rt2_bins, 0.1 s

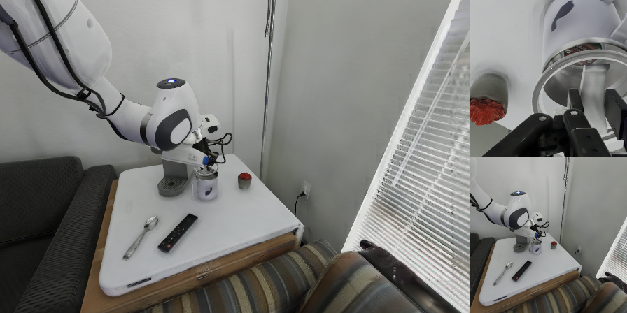R 803 55 141, 42 9 -90, -23 97 -1, 25. Camera 338 -370 500, 76 48 -45, 55 -83 3

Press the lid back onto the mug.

0 129 129 126 129 128 128 255
